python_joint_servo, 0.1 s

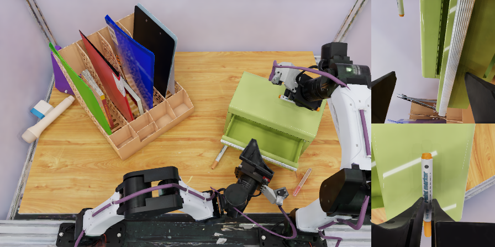R joints -5 88 94 -70 -19 -71, 347 -314 244, 43 28 -86, 87 -37 31, 12. L joints -82 130 68 67 -48 92, 225 -184 156, 83 -55 6, 3 -6 -100, 91. Camera -167 7 972, 51 1 -86, 2 -100 -1
right.servo_j([-0.086, 1.539, 1.640, -1.226, -0.328, -1.248])
right.gripper.move(0.012)
left.servo_j([-1.425, 2.264, 1.183, 1.177, -0.835, 1.610])
left.gripper.move(0.091)

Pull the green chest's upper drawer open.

right.servo_j([-0.084, 1.537, 1.641, -1.218, -0.315, -1.251])
right.gripper.move(0.000)
left.servo_j([-1.425, 2.261, 1.179, 1.148, -0.838, 1.604])
left.gripper.move(0.090)
